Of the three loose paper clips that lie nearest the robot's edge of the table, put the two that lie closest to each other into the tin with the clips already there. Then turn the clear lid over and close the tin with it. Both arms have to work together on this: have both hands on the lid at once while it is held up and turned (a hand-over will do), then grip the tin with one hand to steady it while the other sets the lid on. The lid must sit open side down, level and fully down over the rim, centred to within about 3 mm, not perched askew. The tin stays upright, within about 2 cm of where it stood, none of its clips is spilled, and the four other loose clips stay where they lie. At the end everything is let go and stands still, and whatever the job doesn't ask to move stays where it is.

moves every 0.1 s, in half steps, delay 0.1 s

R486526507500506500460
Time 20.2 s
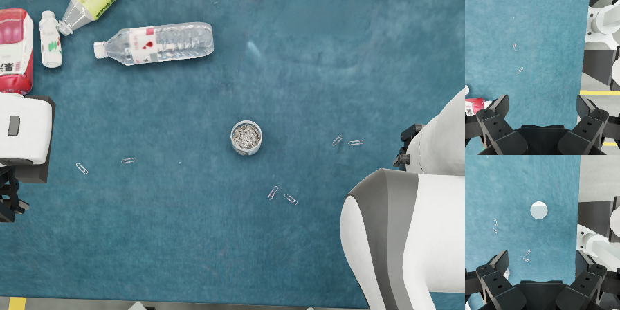C574 R557682285500600499494499400085e553594168 L433680294500600499497499400085e428594176

R475552513500514500460
R461578518500520500460
R463574512498516500462
R459582514496518502478
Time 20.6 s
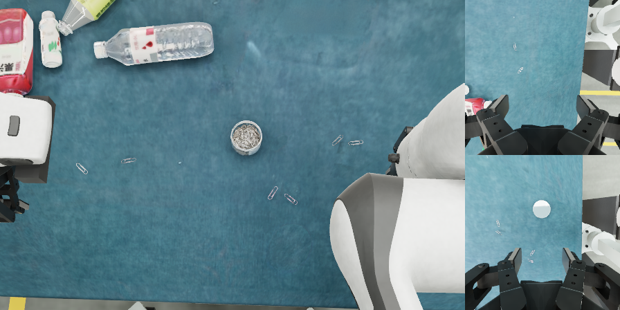C574 R555687287501600501488501401047e552594170 L433680294500600499497499400085e428594176

R457584516496520502488
R451592521498524502500
R461574514496518502500
R459578512496518502500
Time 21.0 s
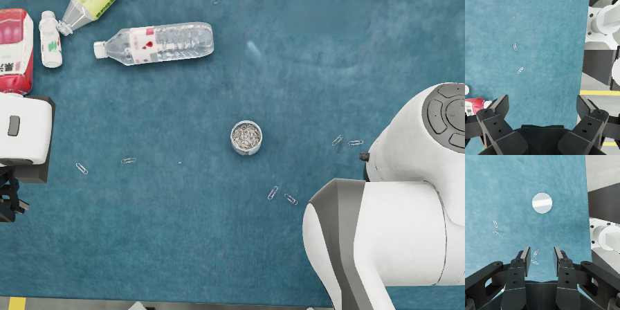C574 R550697289501600501480501402030e551591177 L433680294500600499497499400085e428594176

R457582514496520504500
R451590519498524504500
R461574512498518502500
R459580512496520502500
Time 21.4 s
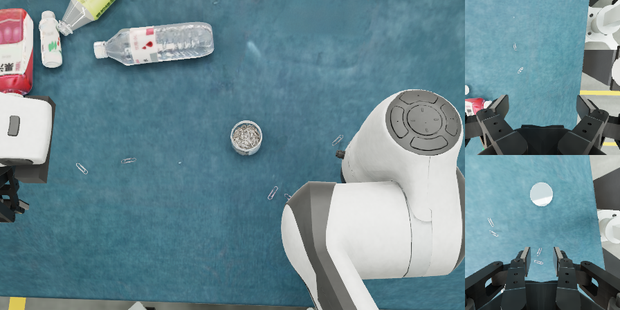C574 R545707292501600501471501404030e551588186 L433680294500600499497499400085e428594176

R457582514496522502500
R453592517498524502500
R461574512498518504500
R460580510496518504500
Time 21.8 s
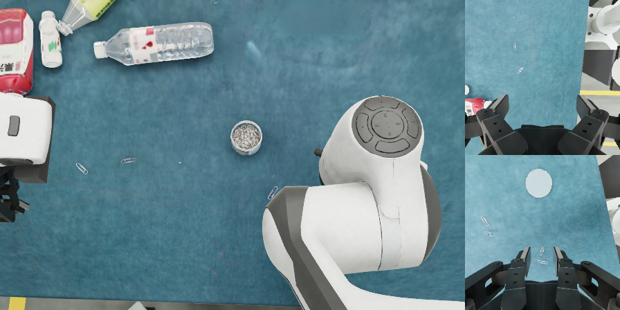C574 R540717295502600501463502407030e550587197 L433680294500600499497499400085e428594176

R459584512496522504500
R455590518498524502500
R463574514496518502500
R465580516496518500500
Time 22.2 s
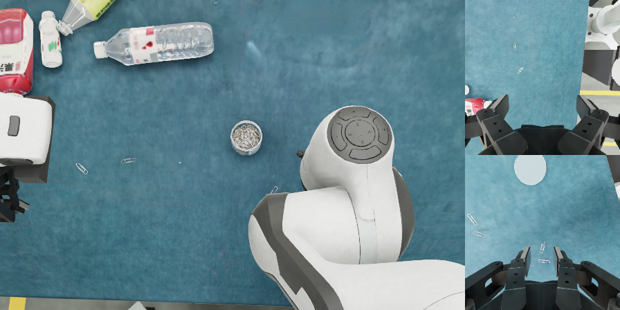C574 R535727296500600502454502411030e549587209 L433680294500600499497499400085e428594176

R471580520496518500500
R475578521498520500500
R477576519498516500500
R485568517498514500500
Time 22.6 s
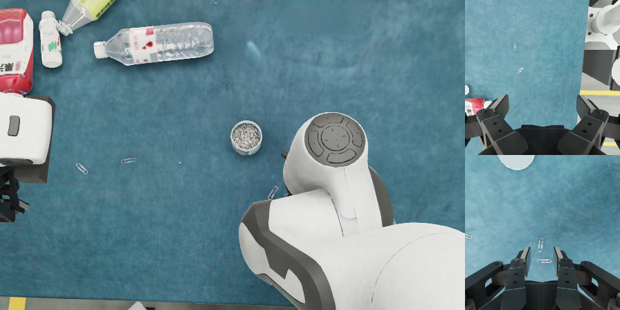C574 R530736297500600501446501416030e549588222 L433680294500600499497499400085e428594176

R489560513498512500500
R495550510498510500500
R501542510498508500500
R502536508498508500500
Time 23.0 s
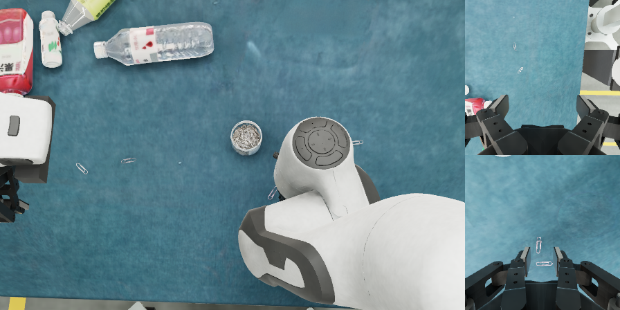C574 R528743298500600501442501419030e549591231 L433680294500600499497499400085e428594176

R502534508498506500500
R502532506498506498500
R500534506
R498530506500504500500
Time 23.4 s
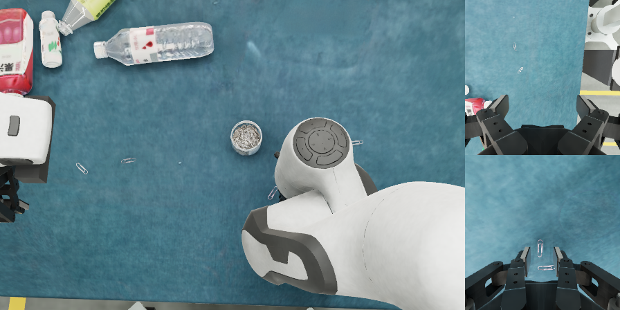C574 R528746299500600500440500420030e550593235 L433680294500600499497499400085e428594176

R496524504
R498520504
R498516502
R500512504
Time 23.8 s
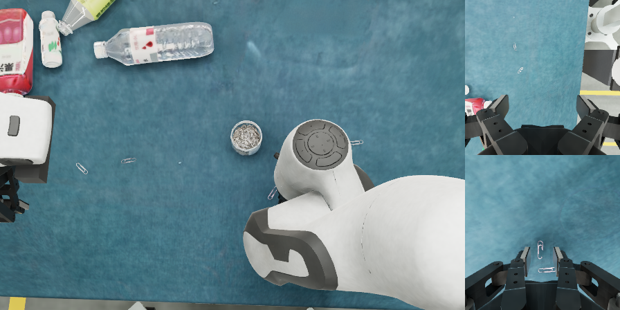C574 R528748299500600500439500421030e550594237 L433680294500600499497499400085e428594176

R500512504
R500512502
R498510502
R498506500
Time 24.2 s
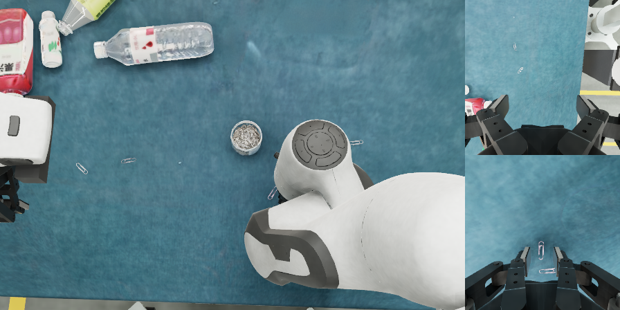C574 R528749299500600501438500421030e550594238 L433680294500600499497499400085e428594176

hold
hold
hold
hold
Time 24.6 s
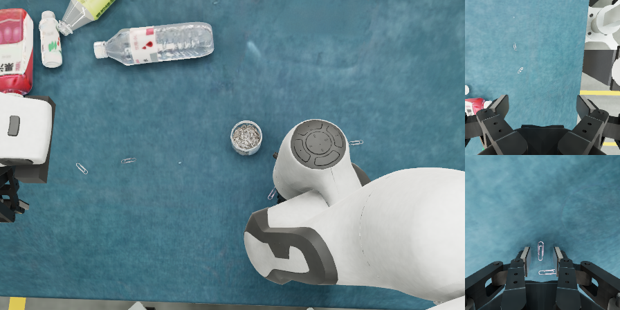C574 R528750300500600500438500421030e550595240 L433680294500600499497499400085e428594176

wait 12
R502500496
R502500496
R502502496
R504506496498502498500
R504512498
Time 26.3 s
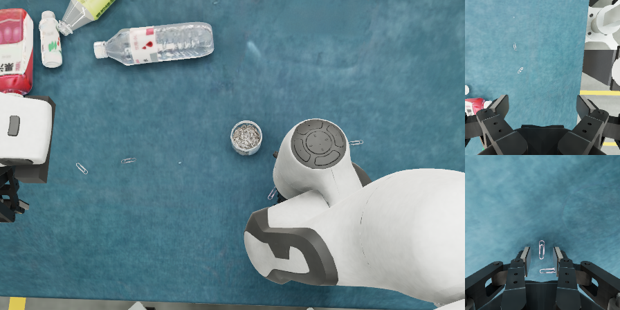C574 R528750300500600501438500421030e550594239 L433680294500600499497499400085e428594176

R504514498
R504514500
R502516500
R500516502
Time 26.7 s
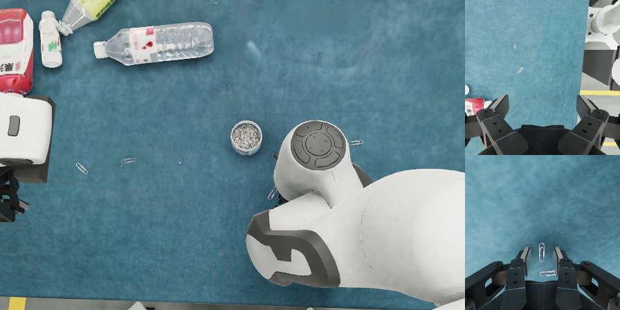C574 R529750299501600500438501422030e550594239 L433680294500600499497499400085e428594176

R498514502
R496514502
R496514502
R496514502
R498514502
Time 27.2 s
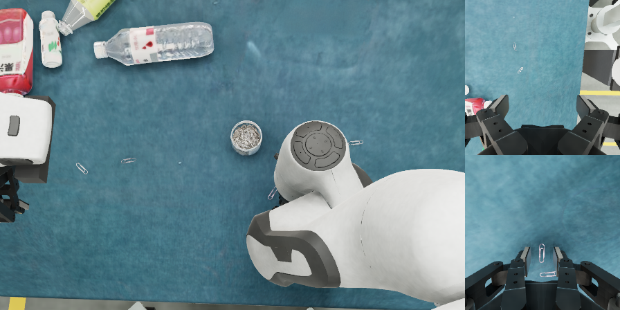C574 R529750299501600500438501422030e550595239 L433680294500600499497499400085e428594176

R498512504
R496510506
R496506508
R496504508
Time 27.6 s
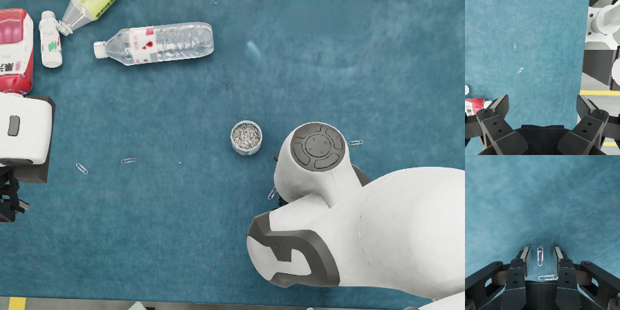C574 R529751298501600500438500422030e549595240 L433680294500600499497499400085e428594176

R496504508500500502470
R496502508500500502470
R496504508500500502471
R502500508502502502486e503506512
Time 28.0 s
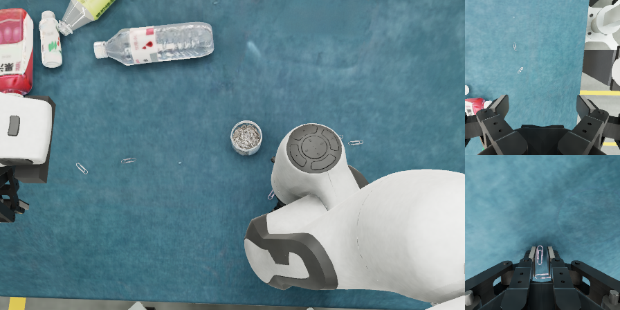C574 R528751298501600500439500421010e549595240 L433680294500600499497499400085e428594176

R504500508500502502494
R504500506500502502494
R504500506500502502494
R502500504
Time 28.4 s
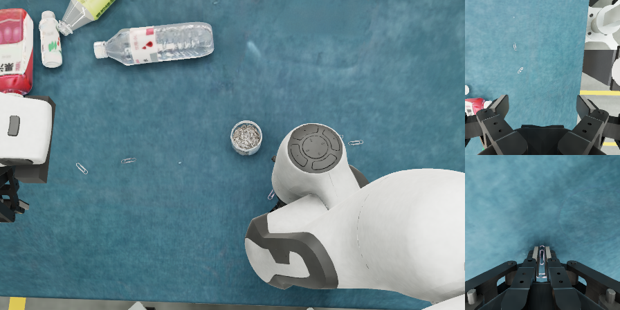C574 R528751298501600500438501422006e549595240 L433680294500600499497499400085e428594176

R502500504
R500500504
hold
hold
hold
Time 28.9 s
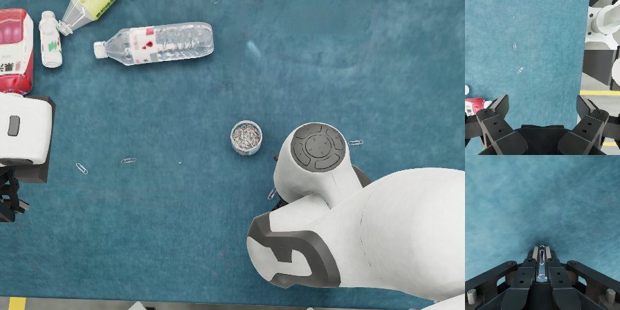C574 R529751299501600500437500422006e550595240 L433680294500600499497499400085e428594176

hold
hold
hold
hold
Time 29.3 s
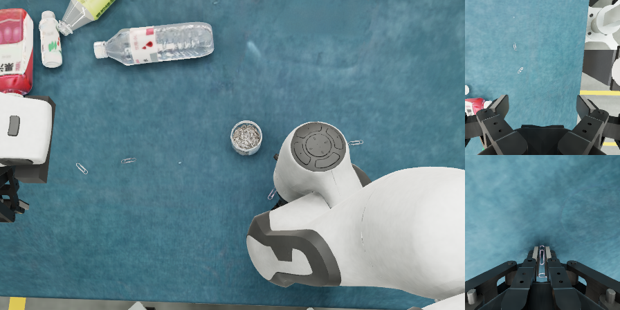C574 R528751299500600500437500422006e550595240 L433680294500600499497499400085e428594176

hold
R496460504500496500494
R493420510
R481404527500484498494
R478396541502472496494
R469414554502464496494
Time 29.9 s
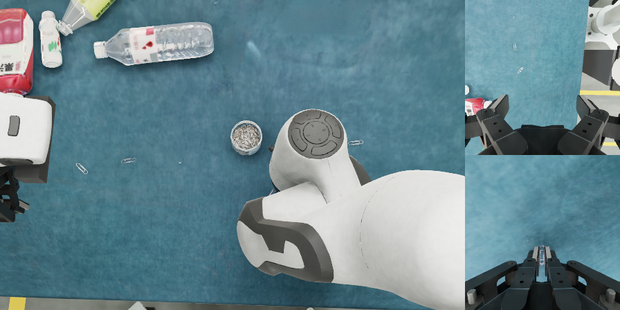C574 R525745302499600500441499419006e550593237 L433680294500600499497499400085e428594176

R461440560500460498494
R468466544498470498494
R465480550498468498494
R459490554496466498494
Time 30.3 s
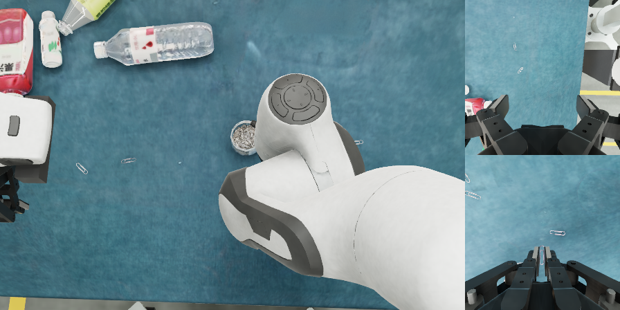C574 R520736311500600502456501410006e549592233 L433680294500600499497499400085e428594176

R465496548496470498494
R463498552496470498494
R467500548498470496494
R470498546498470496494
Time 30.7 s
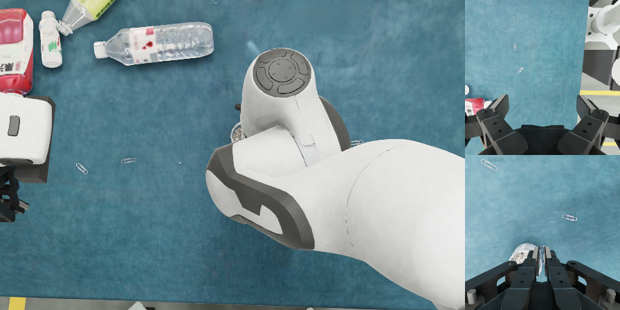C574 R514735319498600501470501405006e549594238 L433680294500600499497499400085e428594176

R474496537498474494494
R481504527498478494494
R489510517498480494494
R495514510500480494494
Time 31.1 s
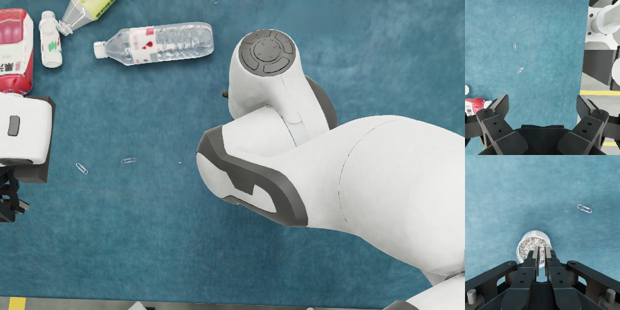C574 R510736324498600501481500402006e549597244 L433680294500600499497499400085e428594176

R498516506500482494494
R498514506500484496494
R496512508500484496494
R497510510502484496494
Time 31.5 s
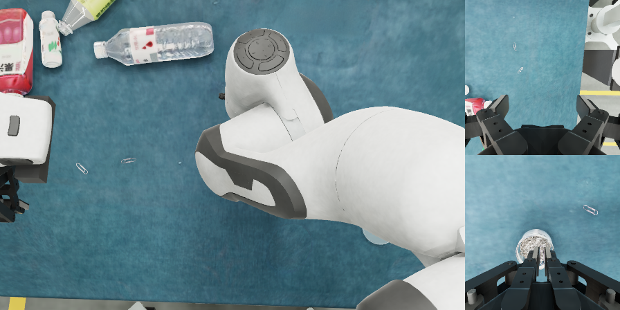C574 R509739325499600499488499401006e549599247 L433680294500600499497499400085e428594176

R499506510502488496494
R500502508502490496494
R500498506502494496494
R502494506504494496494
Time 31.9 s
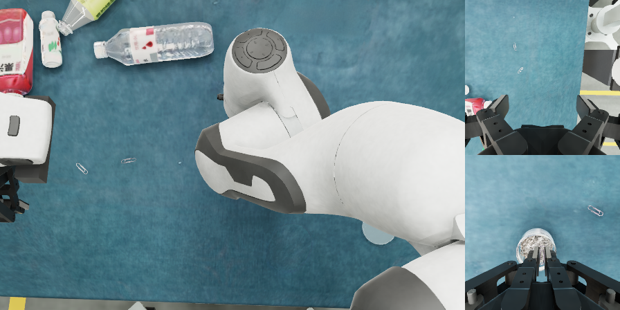C574 R508741326498600499492499400006e549600249 L433680294500600499497499400085e428594176

R502492504504496496494
R502492504504496496494
R504494502
R504494502
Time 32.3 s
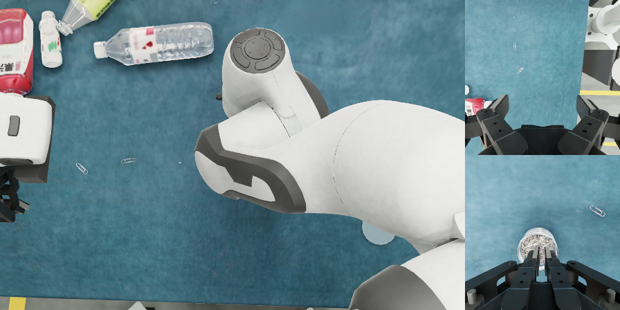C574 R508740326499600500494499400006e549600249 L433680294500600499497499400085e428594176

R506494500
R506494500
R504494498
R504494498
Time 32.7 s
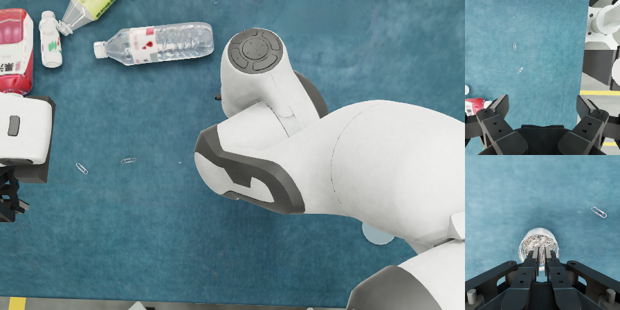C574 R508740327500600500495500400006e548600249 L433680294500600499497499400085e428594176

R502494498
R502496496
R502498494
R502500494
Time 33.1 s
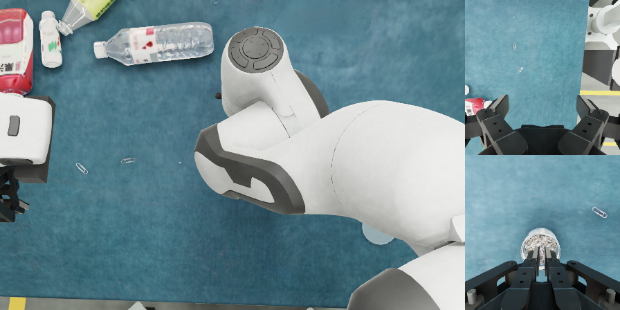C574 R509740327500600501494501400006e548600249 L433680294500600499497499400085e428594176

R502502492
R502502494
R502500496
hold
